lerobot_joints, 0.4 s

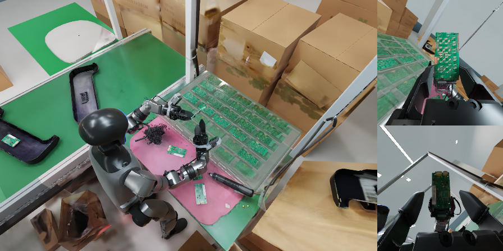R joints -45 -9 -28 29 64 48 68, 353 -92 228, 39 48 78, 75 33 -58, 67. L joints -56 21 -3 3 -76 54 -11, 343 -45 241, 38 -92 8, -75 -26 61, 47. Camera -54 -431 1000, 39 40 -83, 71 -70 0
{"right_j1.pos": -44.9, "right_j2.pos": -9.1, "right_j3.pos": -28.3, "right_j4.pos": 28.7, "right_j5.pos": 63.6, "right_j6.pos": 48.2, "right_j7.pos": 68.4, "right_grip.pos": 82, "left_j1.pos": -56.3, "left_j2.pos": 20.8, "left_j3.pos": -2.8, "left_j4.pos": 2.7, "left_j5.pos": -75.8, "left_j6.pos": 54.4, "left_j7.pos": -11.4, "left_grip.pos": 57}

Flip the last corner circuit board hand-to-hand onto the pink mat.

{"right_j1.pos": -45.2, "right_j2.pos": -8.9, "right_j3.pos": -27.9, "right_j4.pos": 28.9, "right_j5.pos": 63.4, "right_j6.pos": 48.1, "right_j7.pos": 68.5, "right_grip.pos": 83, "left_j1.pos": -56.2, "left_j2.pos": 21.0, "left_j3.pos": -2.2, "left_j4.pos": 2.2, "left_j5.pos": -75.8, "left_j6.pos": 54.1, "left_j7.pos": -11.1, "left_grip.pos": 49}
